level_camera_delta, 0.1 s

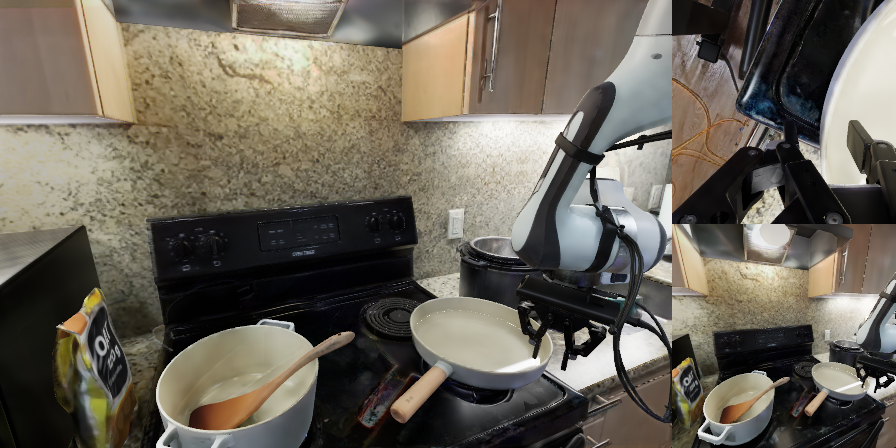R 402 420 541, -4 100 1, -75 -3 67, 42. Camera 464, -1 26 97, 100 3 0

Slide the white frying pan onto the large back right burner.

R502511507500498497501
